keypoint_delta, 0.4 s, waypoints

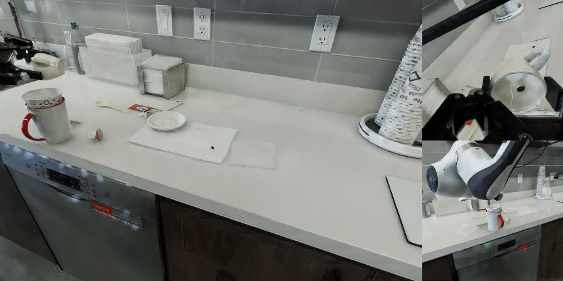R -402 174 596, 96 23 18, 7 44 -90, 64. Camera 381, 2 53 85, 100 -3 0

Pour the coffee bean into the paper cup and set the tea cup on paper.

R488533500506460462509422534
